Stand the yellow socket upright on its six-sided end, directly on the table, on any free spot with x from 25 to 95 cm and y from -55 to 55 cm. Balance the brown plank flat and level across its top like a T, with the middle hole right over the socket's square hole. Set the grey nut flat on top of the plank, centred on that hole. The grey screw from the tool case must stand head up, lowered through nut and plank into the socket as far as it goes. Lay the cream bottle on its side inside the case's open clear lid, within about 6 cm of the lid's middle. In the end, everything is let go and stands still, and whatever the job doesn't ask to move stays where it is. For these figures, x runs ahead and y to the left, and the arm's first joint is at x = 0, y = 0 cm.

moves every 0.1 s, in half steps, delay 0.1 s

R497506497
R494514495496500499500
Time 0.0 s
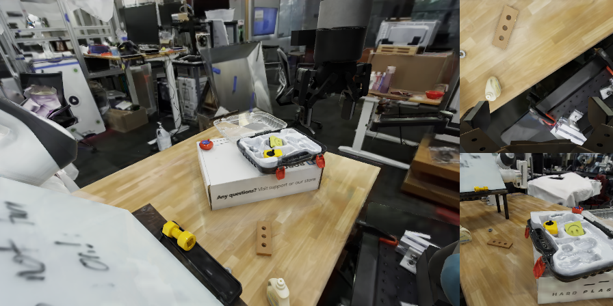C530 R543544351501600496596500528085

R488534487491498497500
R482548482486496496500
R475572472482494495500
R469586467477494494500
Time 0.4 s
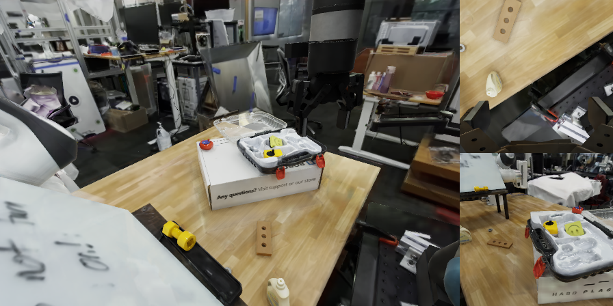C530 R541549349503600491596500529085

R460608458472492492500
R457618454469492488500
R454626451469490488500
R456624451469492486500
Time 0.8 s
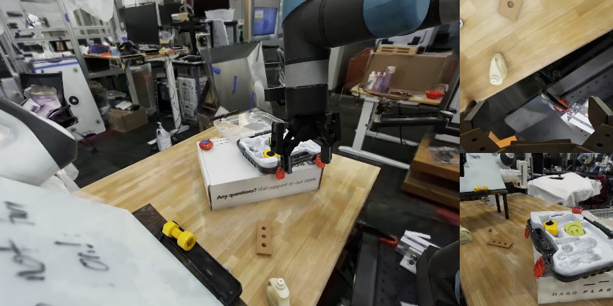C530 R534568342509596475594500534085

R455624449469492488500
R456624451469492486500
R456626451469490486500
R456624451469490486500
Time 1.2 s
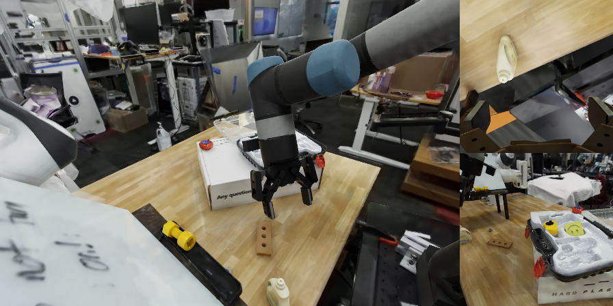C530 R525590334518589458592500538085

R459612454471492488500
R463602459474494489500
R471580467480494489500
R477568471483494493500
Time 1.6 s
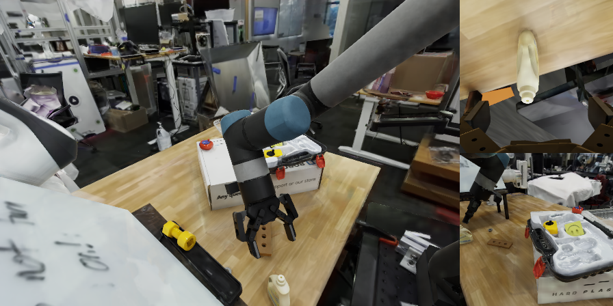C530 R518609326526579445590500543085

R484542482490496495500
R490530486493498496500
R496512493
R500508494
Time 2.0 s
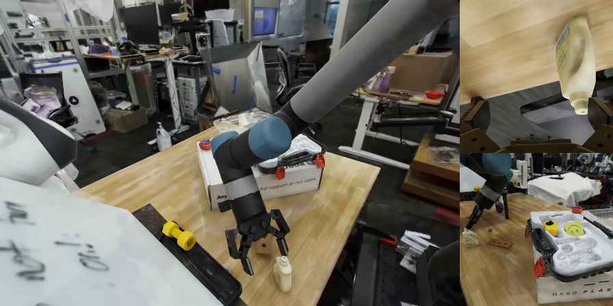C530 R515617324530575441589500545085

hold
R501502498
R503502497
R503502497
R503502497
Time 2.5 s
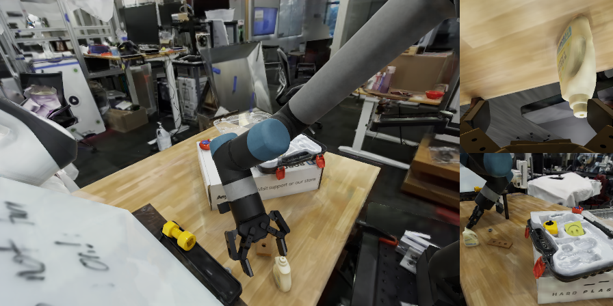C530 R515617323530575441589500545085

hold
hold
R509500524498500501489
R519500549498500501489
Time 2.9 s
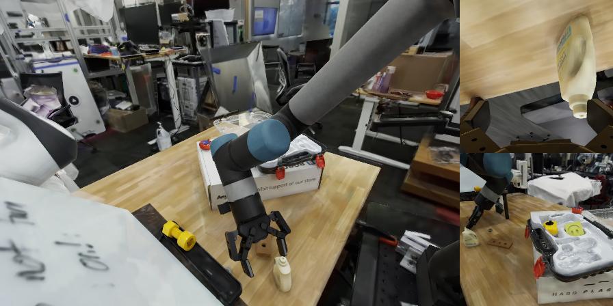C530 R515617323530574440589500545085

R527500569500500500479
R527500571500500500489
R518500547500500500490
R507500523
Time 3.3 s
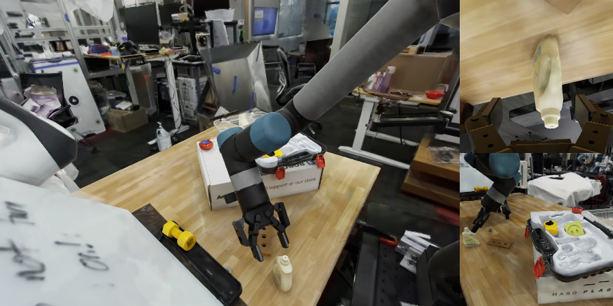C530 R520617334530574440589500545064

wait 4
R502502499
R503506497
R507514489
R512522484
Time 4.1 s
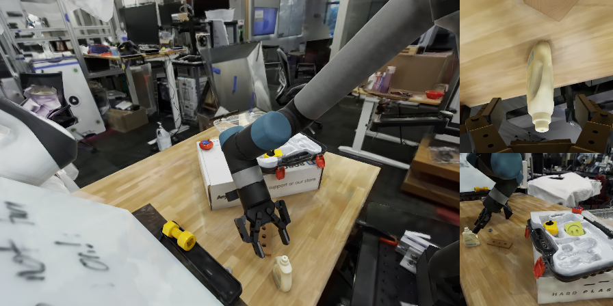C530 R520618335530574440589500545064

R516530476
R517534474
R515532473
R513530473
